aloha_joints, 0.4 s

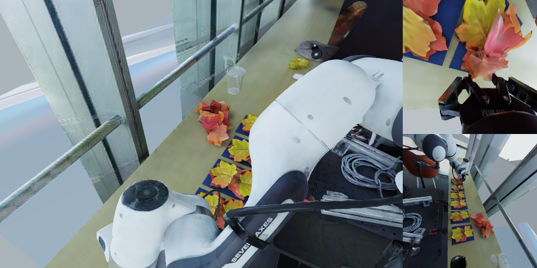R joints 38 71 12 -62 -1 151 12, 553 617 41, 8 35 -93, -50 83 27, 58. Camera 345 637 682, 37 -64 -68, -87 -50 0
[0.667, 1.245, 0.214, -1.074, -0.016, 2.639, 0.205, 0.65]

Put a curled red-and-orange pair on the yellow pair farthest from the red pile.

[0.673, 1.276, 0.207, -1.020, -0.020, 2.624, 0.212, 0.45]
